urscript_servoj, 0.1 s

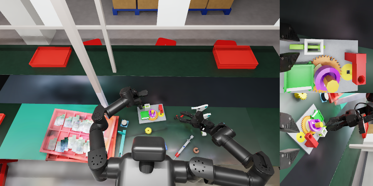R joints -85 -102 110 -125 -64 4 22, 422 -267 183, 54 65 -53, 77 -64 0, 38. L joints -75 22 -80 -69 17 51 -59, 560 41 61, 6 -29 -95, -99 -16 -1, 26. Camera -89 12 1319, 53 3 -85, 3 -100 -2
servoj([-1.4856, -1.7804, 1.9236, -2.1739, -1.1099, 0.0619, 0.3879]) # right
rq_move(166) # right
servoj([-1.3009, 0.3791, -1.4015, -1.2037, 0.2991, 0.8862, -1.0232]) # left
rq_move(194) # left

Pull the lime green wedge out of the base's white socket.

rq_move(163) # right
servoj([-1.2895, 0.3625, -1.4007, -1.1585, 0.2993, 0.8540, -1.0249]) # left
rq_move(192) # left
